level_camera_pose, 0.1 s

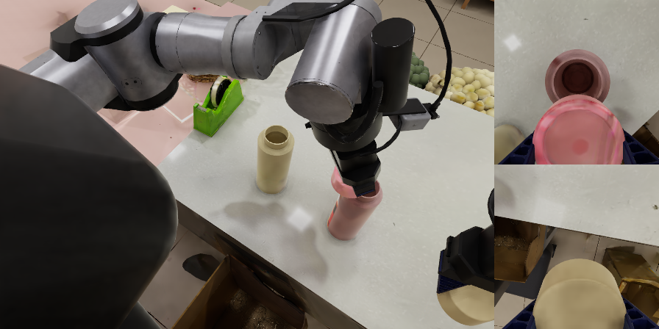R 270 432 94, 2 100 4, 92 0 -38, 61. L 178 484 299, 36 93 8, 21 0 -98, 63. Camera 716, 0 83 55, 100 0 0
R568608273502600504592500462061 L544621325536593508521500402063

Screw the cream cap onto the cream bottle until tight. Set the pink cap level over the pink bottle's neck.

R567607273502600505592500462021 L547622325537593508521500402022
